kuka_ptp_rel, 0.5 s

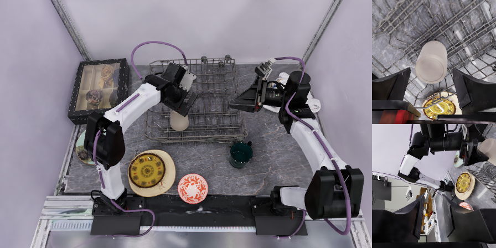R joints 2 72 53 13 -75 64, 268 -119 327, 22 98 -2, 33 -9 -94, 35. L joints -32 108 93 -47 0 4, 375 78 142, 40 -25 -88, -58 -81 -3, 85. Camera -171 9 950, 50 4 -87, 1 -100 -4

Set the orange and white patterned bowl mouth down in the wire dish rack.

R: GRIP(35.2)
L: PTP_REL {A1 -1.79, A2 -6.84, A3 1.23, A4 -6.23, A5 3.28, A6 10.90}
L: GRIP(75.8)
